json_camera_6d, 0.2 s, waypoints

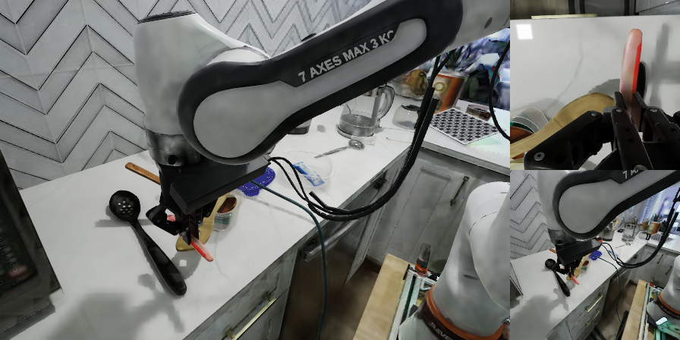R -115 116 502, -4 84 53, -71 35 -60, 13. Camera 496, 7 -85 -52
{"arm": {"position": [-0.115, 0.116, 0.502], "rotation": [0.698, 0.404, -0.591, -0.715, 0.352, -0.604], "gripper": 0.013}}

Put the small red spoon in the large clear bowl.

{"arm": {"position": [-0.096, 0.102, 0.531], "rotation": [0.688, 0.422, -0.591, -0.723, 0.318, -0.614], "gripper": 0.000}}
